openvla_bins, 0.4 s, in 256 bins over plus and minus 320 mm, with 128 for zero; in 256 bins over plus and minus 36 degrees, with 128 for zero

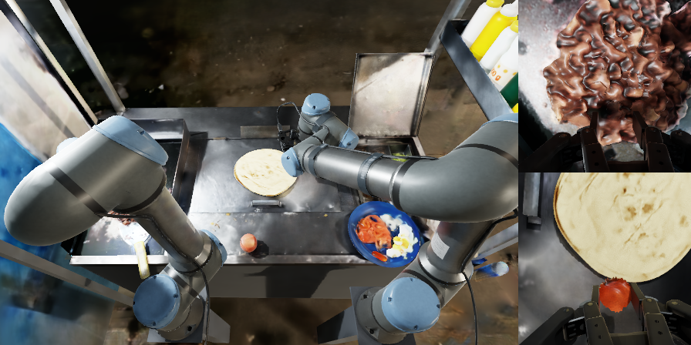R 150 -30 1063, -6 55 84, -20 -83 53, 37. L -526 104 1052, 3 55 83, 89 36 -27, 40. Camera 1181, -2 -55 -83

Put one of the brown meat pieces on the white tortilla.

102 123 145 128 138 122 105 128 128 128 128 128 128 117
